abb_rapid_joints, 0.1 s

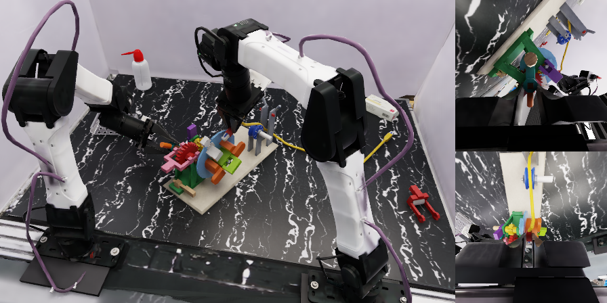R joints 49 119 122 -83 18 79, 296 3 184, 34 -8 -94, -50 -86 -10, 13. L joints 5 103 55 -40 62 -39, 275 166 102, 8 -88 -46, 62 -32 72, 28. Camera -351 -97 716, 71 13 -69, 18 -98 0
T_ROB_R: MoveAbsJ [49.3,118.9,121.8,-83.4,17.8,78.8], vmax, fine, tool0;
T_ROB_R: g_MoveTo 13.4;
T_ROB_L: MoveAbsJ [4.6,102.9,54.8,-40.1,62.3,-39.4], vmax, fine, tool0;
T_ROB_L: g_MoveTo 27.6;

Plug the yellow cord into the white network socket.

T_ROB_R: MoveAbsJ [50.6,121.3,123.3,-86.3,21.0,81.0], vmax, fine, tool0;
T_ROB_R: g_MoveTo 0.0;
T_ROB_L: MoveAbsJ [4.4,102.3,54.5,-37.8,61.4,-38.5], vmax, fine, tool0;
T_ROB_L: g_MoveTo 0.0;
